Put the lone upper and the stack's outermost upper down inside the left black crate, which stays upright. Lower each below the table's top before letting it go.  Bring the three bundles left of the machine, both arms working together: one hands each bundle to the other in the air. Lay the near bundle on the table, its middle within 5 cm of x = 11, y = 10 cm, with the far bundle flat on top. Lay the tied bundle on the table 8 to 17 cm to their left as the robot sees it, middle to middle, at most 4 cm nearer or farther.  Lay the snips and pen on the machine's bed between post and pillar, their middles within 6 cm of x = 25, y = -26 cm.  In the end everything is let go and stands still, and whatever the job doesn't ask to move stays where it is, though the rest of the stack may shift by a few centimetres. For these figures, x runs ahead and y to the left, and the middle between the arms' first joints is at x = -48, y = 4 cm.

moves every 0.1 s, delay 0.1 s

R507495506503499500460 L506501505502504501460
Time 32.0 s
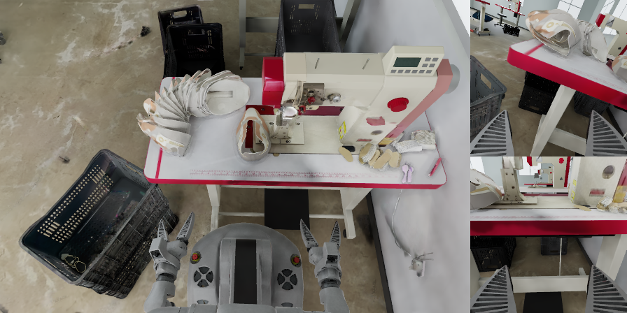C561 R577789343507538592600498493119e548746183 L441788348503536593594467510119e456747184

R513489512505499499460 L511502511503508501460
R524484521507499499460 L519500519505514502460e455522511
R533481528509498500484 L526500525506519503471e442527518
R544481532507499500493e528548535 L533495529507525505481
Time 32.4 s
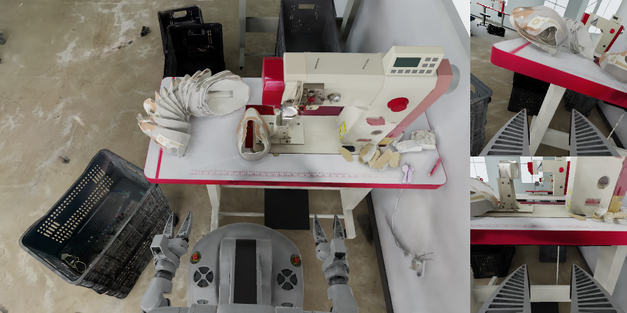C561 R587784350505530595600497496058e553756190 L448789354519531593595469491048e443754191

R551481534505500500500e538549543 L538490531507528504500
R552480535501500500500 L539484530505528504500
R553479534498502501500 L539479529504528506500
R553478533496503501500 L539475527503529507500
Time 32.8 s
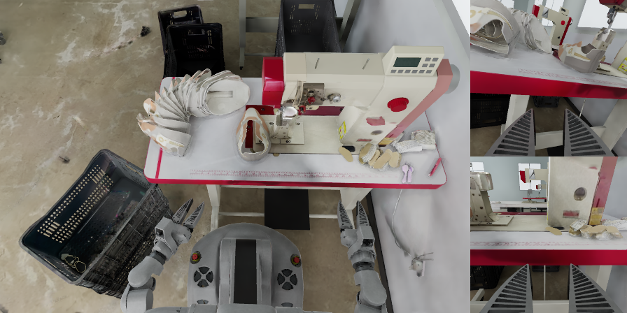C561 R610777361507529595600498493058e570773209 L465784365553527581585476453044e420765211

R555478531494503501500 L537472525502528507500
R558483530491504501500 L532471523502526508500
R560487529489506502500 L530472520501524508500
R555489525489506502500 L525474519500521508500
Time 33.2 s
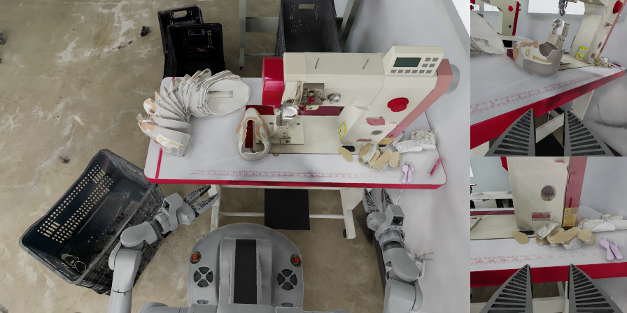C561 R631774369511541591599500488058e592779233 L479776372575531558565482426044e401766239

R550489521489506502500e561464545 L521475519499518508500
R544490517489506503500e562451522 L517476519499515508500
R549494512488507501500e557445517 L514475518500514508500
R549494511487508500500 L512476517500512508500
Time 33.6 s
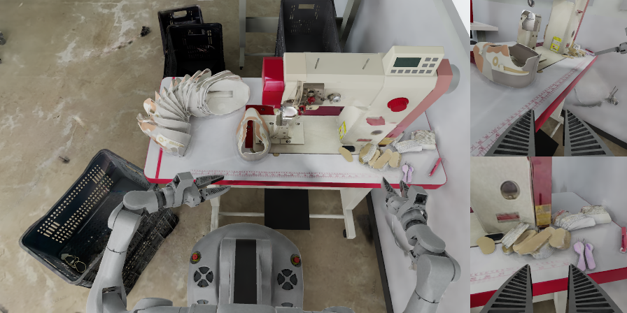C561 R649772376515555582598504480058e614767251 L491769377584541536545484412044e391755269

R544495511486507501500 L509476518499510507500
R535491509489506501500e528448521 L509475518499509506500
R529490506492505500500 L508474520500507507500
R516494504496503499500 L507475525500505507500e503457543
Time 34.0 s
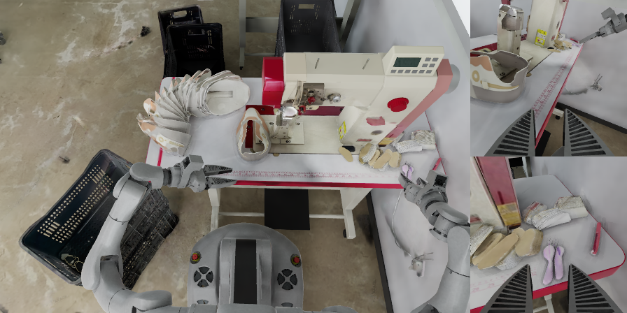C561 R664771379520569570596502470058e628747259 L497763381584550520531484406044e390741290

R506494502 L507475527500504507500e506455541
R500498501e506487488 L504473535501502507500
Re507485485 L505474539502500507500
R501506498 L506477532502500504500
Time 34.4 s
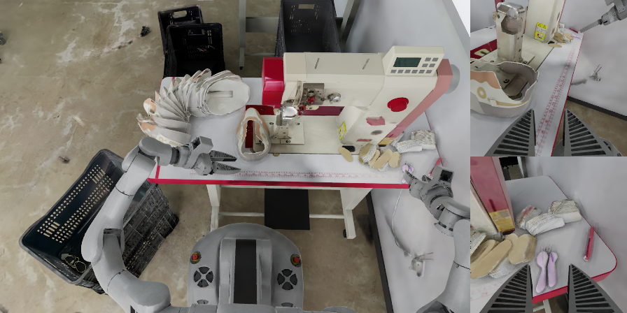C561 R667769380522569569595501468058e631741259 L501757394578560514528486405044e395725308

R499504499 L506482524501500503500
L503490513e504481509
Re503491493 L502492505e499488501
Re503491493 L497495504
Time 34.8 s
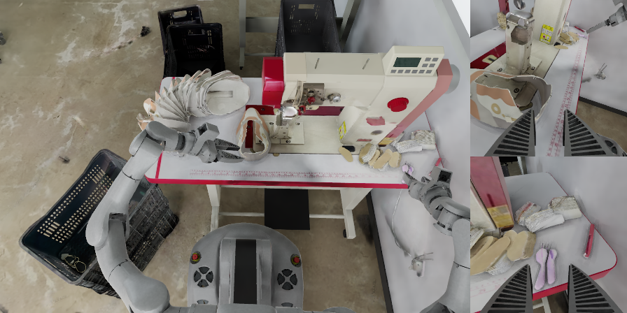C561 R667770380522570568595501469058e631740257 L503754399577562514528487405044e399718314

R499502500 L499499501
R499499501
R499498501
R500498501
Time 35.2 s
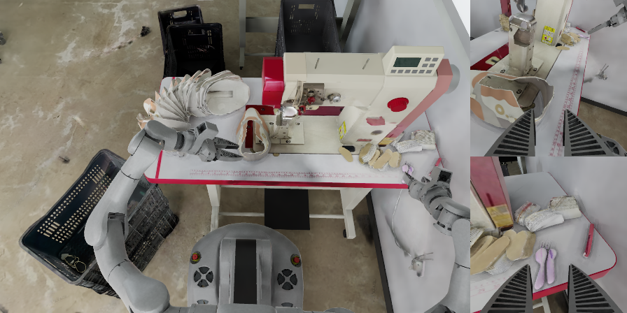C561 R667770380522570568595501469058e632738256 L503753400577562515528488405044e399717314

hold
hold
hold
hold
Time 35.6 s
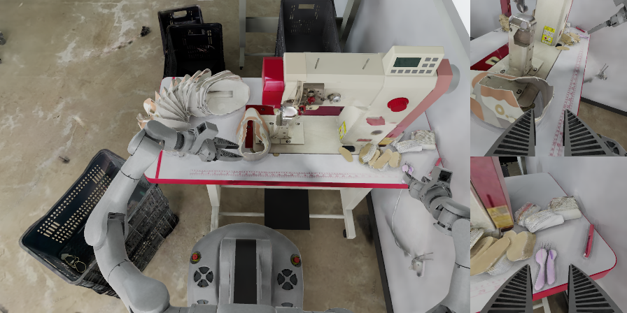C561 R667770380522570568595501469058e632738256 L503753400577562515528488405044e399717314

R499506505500497500500 L507506501
R500513510500494500500 L515513502
R501517510499494500500 L522518502
R501516510499495500500 L524519502
R501511506 L522518504
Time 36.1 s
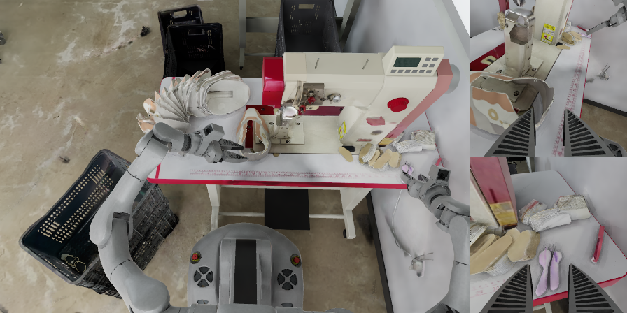C561 R666774384516570570597502476058e632737256 L509758401577562515528488405044e401720316

R502507502 L520517504e508505507
R502506501 L517514504e507503505
R501506500 L514509504
R501505499e501499495 L509504502501500499460
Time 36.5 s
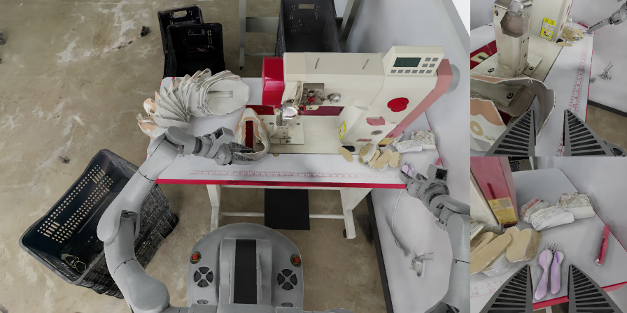C561 R667777385515570570597502477058e632736256 L516764402577562515528488405044e405722319

R501505499e501499495 L504502501500500500460
R501504499 L501501500500500500478
R500503499 L501501499500500500490
R500502499500500500460 L500501499500500500490
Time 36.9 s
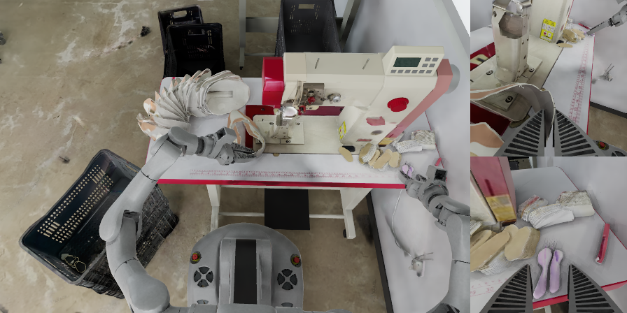C561 R667778385515570569597501477058e632736255 L518765403577562515529488405011e406723319

R500501500500500500460 L500501499500500500490e499496500
R500501500500500500463 Le499496500
R500501500500500500466
R500501500500500500466
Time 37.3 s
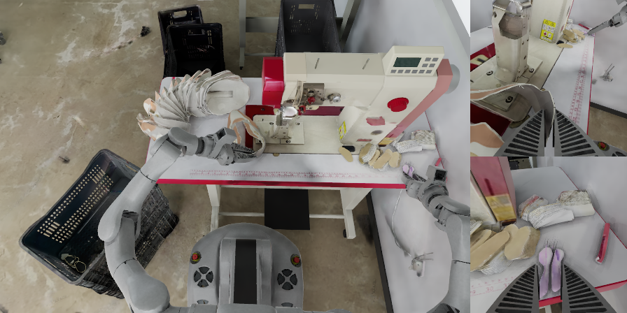C561 R667778385515570570597501477035e632736255 L518765403577562516529488405011e405722319

R500501500500500500466
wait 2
L500502499
L500501499
hold
L500502499
L500502499
L500501499
R500490498 L498491497501500499490
R500480497 L497482495502499498490
R495472499502499500490 L494468493504496497491
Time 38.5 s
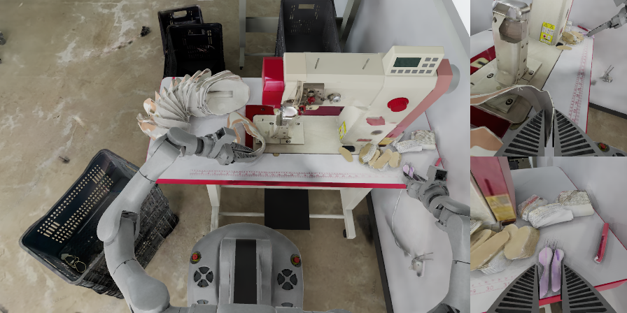C561 R667775384515570569597501477035e632736255 L517760402578560517529490405009e403723317

R491472501503499500490 L492460490505495496492
R476481506507498501490 L484454487507493495493
R464487510511498501490 L477451486508490494493
R449489511512497502490 L464463485507487495493e475512463
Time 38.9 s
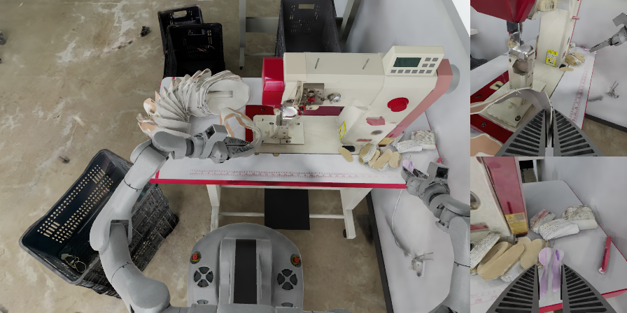C561 R660768386514565574598502479035e632737254 L512740399581551530537497407008e398725311

R440486510512496502490e492522480 L455474485506485496493e475513457
R435489507508494502490e495513485 L445486491504483498493
R434497502503493501490 L446498489502484498493
R434501503501493501490 L451503490501485497493
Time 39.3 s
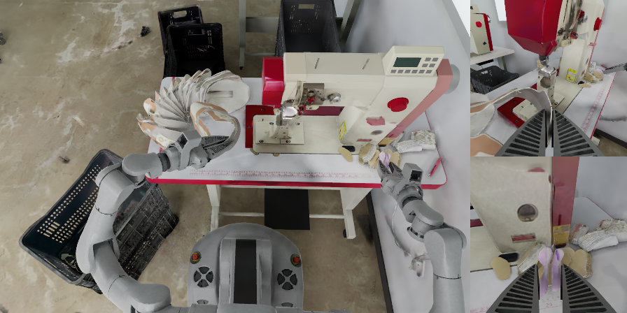C561 R632764391506555583599507488035e629746248 L489723395573539556560503420008e388732293

R434504504500492501490 L456505490501487497493e488513457
R435505509499492500490 L455504491501487497493e488508454
R436506513499492499490 L450504494501485498493
R447501524500493499490 L446507493500483498493
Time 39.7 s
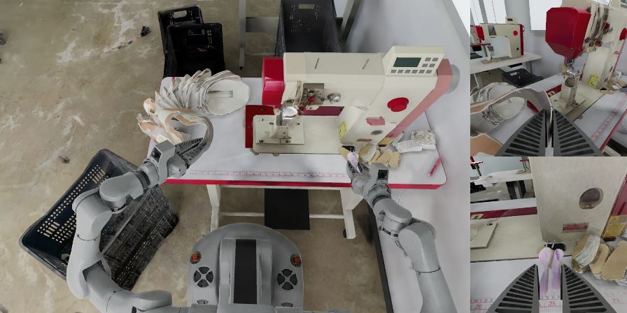C561 R605769394496557582600508499035e630743252 L468720393562533571575502434008e384739276

R457497533500494499490 L441509491500482498493e498513455
R474491534501497498490 L438513492499482498493e498509450
R485486531501498498490e506467529 L438519493498482498493
R491488524e502483525 L438522494498482498493
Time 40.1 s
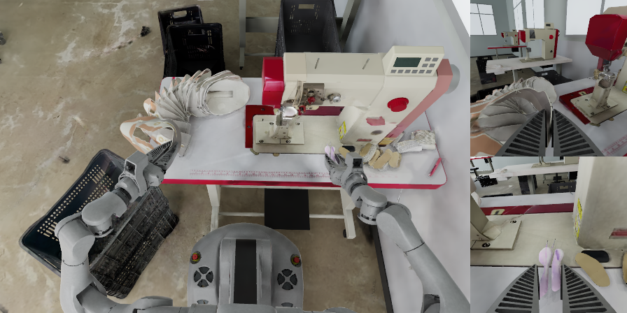C561 R592774403491560580600508505035e633733261 L445721391544530585589500454008e384744261

R495472525504500499490 L439525494497483499493e502503460
R495472524504500498490 L440528494495483499493e499493459
R495474523504500498490e491521526 L439533496494483500493
R489469529504500498490e480537539 L440533497494484500493
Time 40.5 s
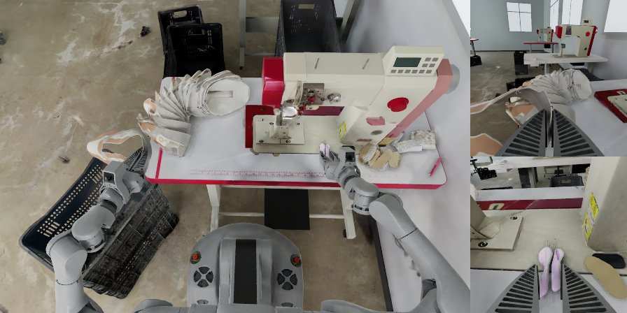C561 R589771411492560580600504506034e631732272 L416731389519533592598498480008e384746246

R484488527 L438532497495483500493e500491474
R479483532500502498490 L438532496495483500493e498485472
R481482534499504496490e466513555 L439536496494483500493
R481486529 L439536495494483500493
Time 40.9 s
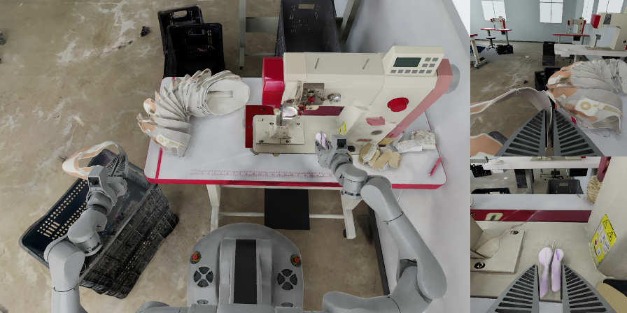C561 R583771422498563578600500502034e623742288 L390743388496540592600497505008e384743238

R488498522501501500490 L442537493494484500493e498489490
R497511514 L445540490493484499493e497488489
R499513511 L449546487492485498493
R501507506 L456549484492486497493
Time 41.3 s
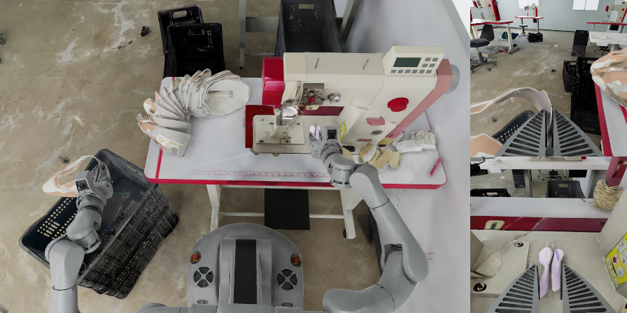C561 R580773428499562578600499502034e617745296 L371757386479547586597498525008e384741236

R501502502 L458551481492486497493
R502499501500500500516 L464554478491487496493
R502499500500500500516e505495498 L468556476491487495493e500500498
R503492496500501500515e508491497 L473557476491488494493e500499498
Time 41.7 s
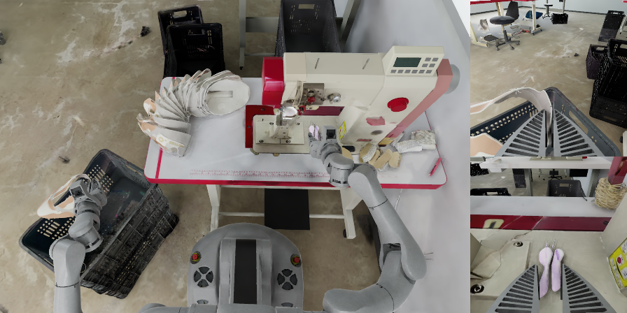C561 R580775429499563578600499502045e617745296 L353781377465560572589497546008e385743236

R503480493 L475558475491489495493
R502477486 L477558477491490495493
R502476479 L477559478491490494493
R503484480 L479559483491491494493
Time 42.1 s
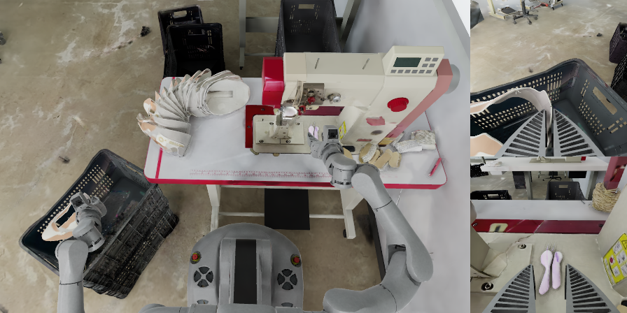C561 R580766424499562578600500501048e620741295 L345807367461572557581497558008e385744238

R504493483 L482559488491492494493
R503498490e512488490 L485559494491494493493e494496528
R503501496e509489493 L488558499491495493493e494495534
R503496500 L489557502492496493493
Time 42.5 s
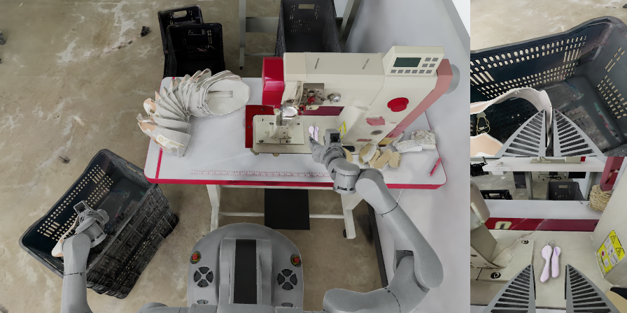C561 R580765420499563578600500501048e623738292 L341832362464583544576499565008e384745246

R501498500 L491555507493497492493
L489550509494497494493
L488545512496498495493
L489541514498498496493
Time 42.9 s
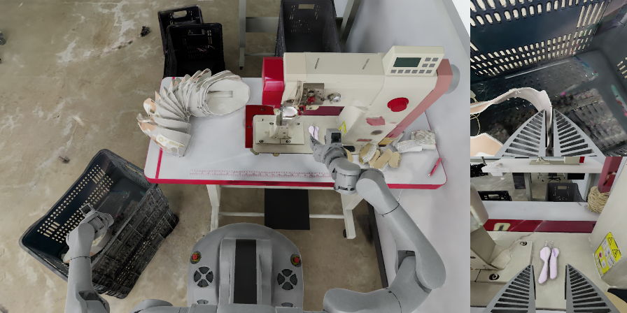C561 R581764420500562578600499501048e624737291 L339861362473591531574499567008e385746265

Re504494497 L489537515
Re504493497 L492535517
R502495501 L492535516
L494525514
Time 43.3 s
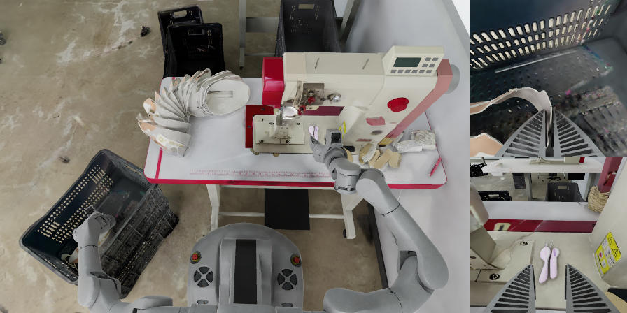C561 R581764420499562578600500501048e625735291 L335879365473592529574500568008e390748281

L497515514
L499507510
L501501507
L502500504
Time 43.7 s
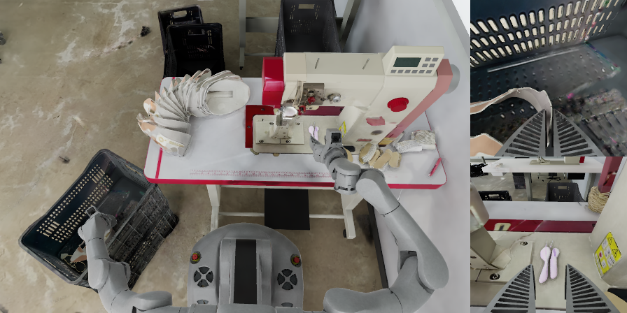C561 R581764419499562578600499501048e625735291 L334882368473592530573499569008e394748290

L503500503
L503500503
L502500503
L502501502
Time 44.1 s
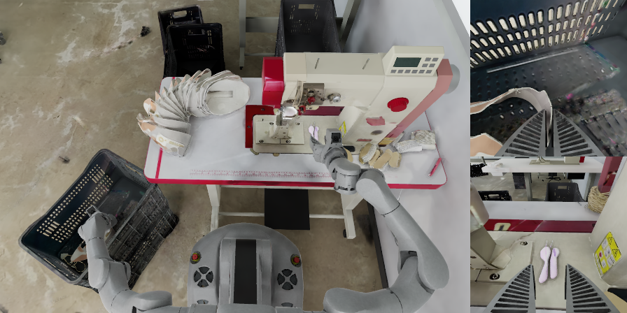C561 R581764419499562578600500501048e625735290 L334882368473592530573499569008e394748290

L502501501
L502501501
L502500502
R506506501496498498479 L504491499500501500540
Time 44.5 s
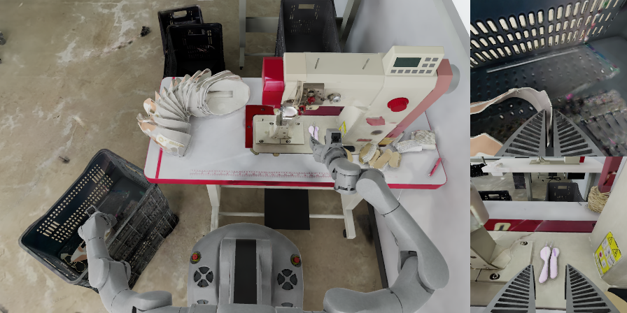C561 R581764419499562578600500501048e625735291 L334882368473592530573499569008e393748288

R511512501492496497479 L507481497500501500540
R522515497488496495491 L507472486498501500531
R531518492484496494500 L509465482498501500508
R538506484484499493500 L510457481
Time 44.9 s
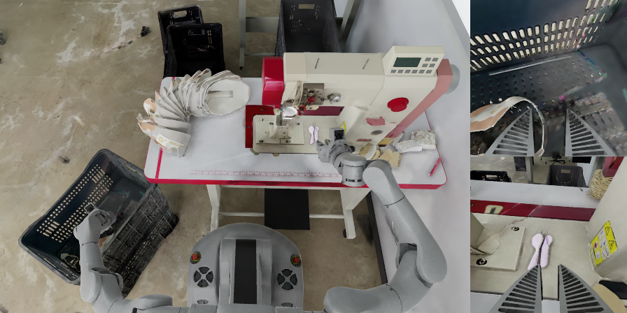C561 R589773416500576565600494507025e623730296 L337869369474591532572496569049e388747276

R541494476485501492500e500468515 L512452479499502502500
R544484474490504492500e510461500 L511450481502504505500
R549470477495508493500 L511452482503504507500
R551470480498510495500 L511451483505504509500e501501448
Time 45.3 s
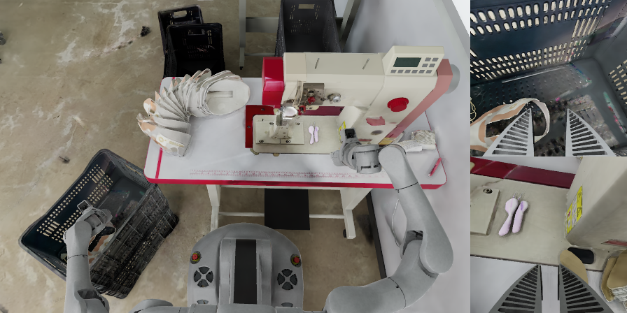C561 R604775402510588547599486505025e625719298 L340845364470588537574497568049e384745257

R551464488501510497500 L512449487508505510500e505503447
R557470491501512499500 L519450488510506510500
R564474494502515499500 L522447489511508509500
R568483496502516499500 L531449492511511507500
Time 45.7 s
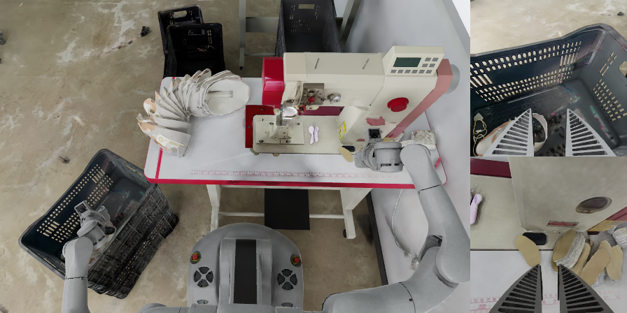C561 R626767395520588543598484489025e629709292 L345819363462575554580496561049e386744236

R568485501503516500500 L538453495510513506500
R568496500502515501500 L546458498510516503500
R567502500502515501500 L551461500510518502500
R567508498503515501500 L554465500509518501500
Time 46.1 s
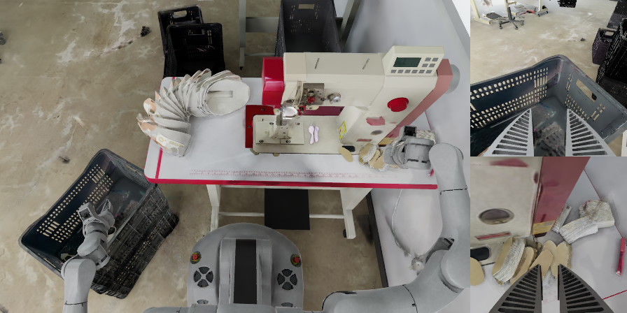C561 R650763396527587542594486469025e630707290 L360800365471563572590492543049e389742221

R565511499504515500500e501500497 L555466501509519501500
R566512497505515501500e502501494 L553465503510519501500
R565502499508514501500 L553464503510518500500
R557506495507512500500 L552462503510518501500
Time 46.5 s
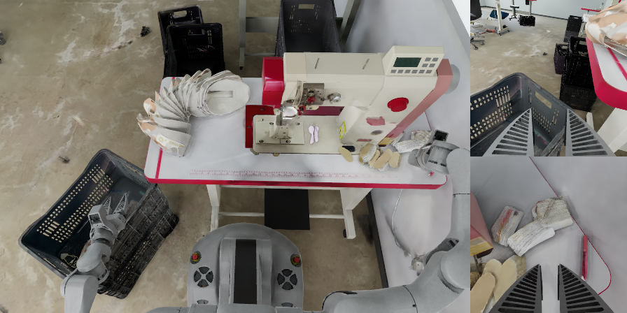C561 R680767395535584542585491448025e631708288 L387782367496549587599487511049e394738209

R549510492506510500500 L552462504510519501500
R536508493505508500500 L553464508510519500491
R527506493503506500500 L553466512510518499491
R515505496 L553474524508517495500
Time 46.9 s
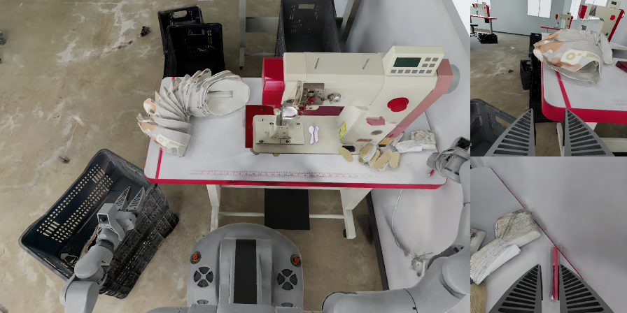C561 R694769394540580545578496438025e632710285 L410767371522536591597487482039e394736209

R507504496 L553482534506516492500
R503502498 L548489544504516492500
R502502498 L543493551503516493500e473507567
R502502498 L531496550502514497500e477501567
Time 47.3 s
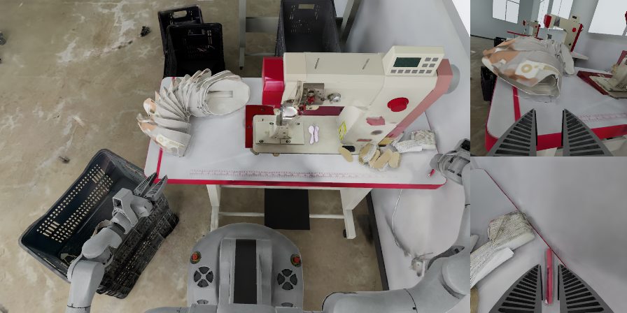C561 R695769393540580544578496437025e632710285 L430765384544528585589477461039e387738223

R502502498 L522495546502513500500
R502502499 L513496535502509501500
R501501499 L506494527502505502500
L502495514501503502500
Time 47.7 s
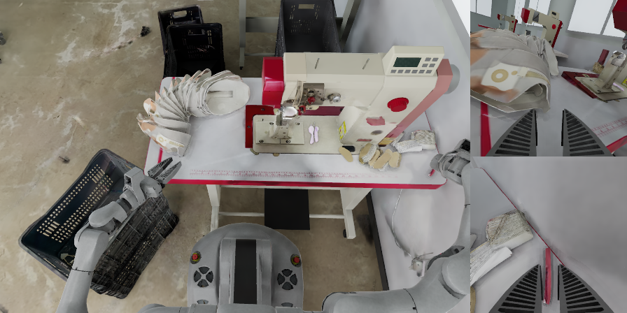C561 R696770393540580544578495437025e632710285 L440767400559527576581475447039e381737246

L499494506
L499498501
hold
hold
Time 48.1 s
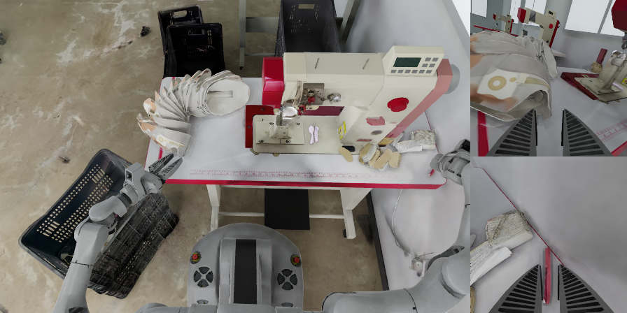C561 R696770393541580544578495437025e632710285 L440765401559527576580476446039e380735249

R500501501 L500501502
R500503501 L502501504
R501503502 L502501505
R501503502 L502500505
R501503502 L502500505
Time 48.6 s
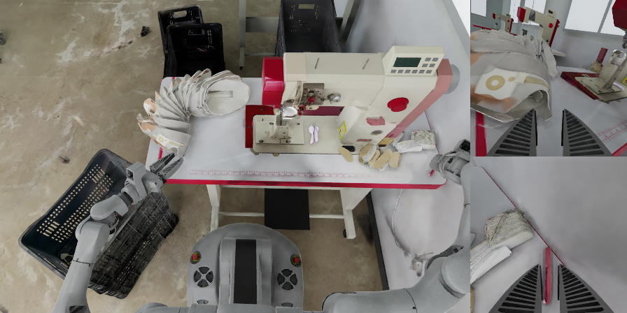C561 R696771393541580544578495437025e632711285 L441766403559527576580476446039e380735251

R502504502 L502500505
R502504502 L502500505
R501504502 L503500505
R501503502 L503500505
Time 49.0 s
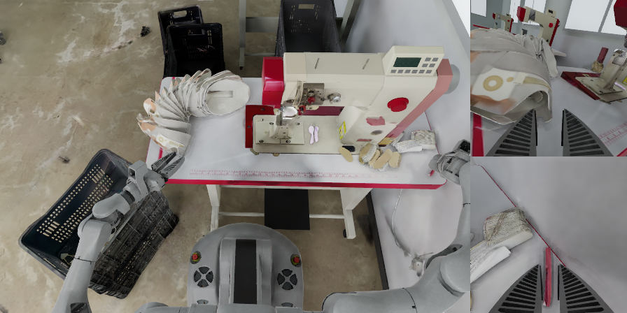C561 R696772394540580544578495437025e631711286 L443767404559527576580476446039e380735252

R502503502 L502500505
R502503502 L502500505
R501503502 L502499505
R501503502 L502499505
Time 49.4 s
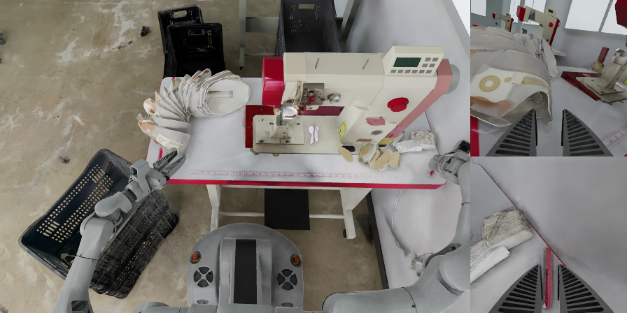C561 R697773394540580544578495437025e631711286 L444767406559527576580476446039e380735254

R501503502 L502500505
R501503501 L503500505
R501503501 L503500505
R502503502 L502500505
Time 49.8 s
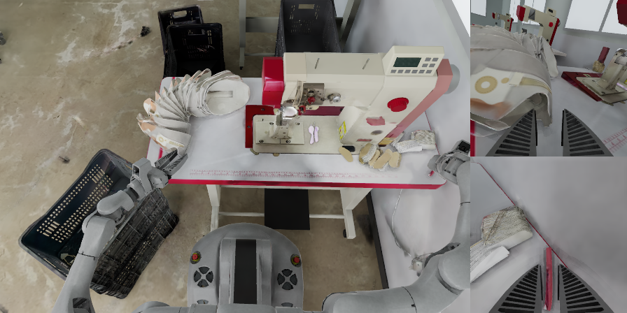C561 R697775395540580544578495437025e631712287 L445768407559527576580476446039e380735256

R502503502 L502499506
R501503502 L502499506
R501503501 L502499505
R501503501 L502500505
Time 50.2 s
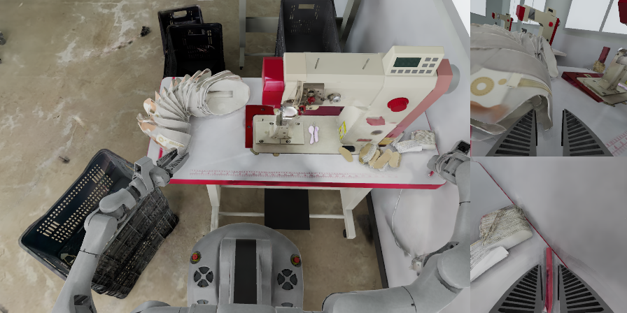C561 R697776395540580544578495437025e631712287 L446768409559527576580476446039e381735258

R502503502 L502500505
R502502502 L502499505
R501502502 L502499505
R501502501 L502500505
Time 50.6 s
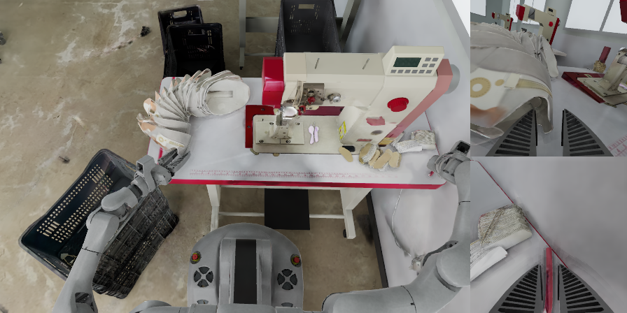C561 R698777395540580544578495437025e631712288 L448769411559527576580476446039e381736260

R501503501 L502500505
R501503500 L502500505
L502499504
R500502500 L500498503
